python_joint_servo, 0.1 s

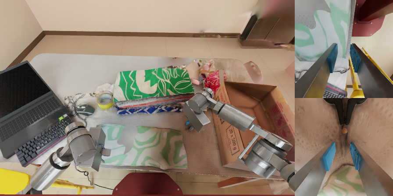R joints 146 -90 24 45 50 -80 -73, 421 -240 19, 1 0 -100, -91 -41 -1, 30. L joints -90 -95 147 -118 4 123 37, 233 205 86, 1 0 -100, -100 2 -1, 25. Torso joints 257. Base. Head 0 53. Camera 59 -1 756, 61 0 -79, 0 -100 0
right.servo_j([2.543, -1.571, 0.416, 0.786, 0.869, -1.399, -1.275])
right.gripper.move(0.030)
left.servo_j([-1.574, -1.661, 2.557, -2.066, 0.064, 2.140, 0.641])
left.gripper.move(0.025)
torso.move(0.257)
base.move(0.000, 0.000, 0.000)
head.move(0.000, 0.920)

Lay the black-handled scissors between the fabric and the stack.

right.servo_j([2.543, -1.583, 0.413, 0.755, 0.876, -1.390, -1.282])
left.gripper.move(0.026)
base.move(0.000, 0.000, -0.001)
head.move(0.000, 0.918)
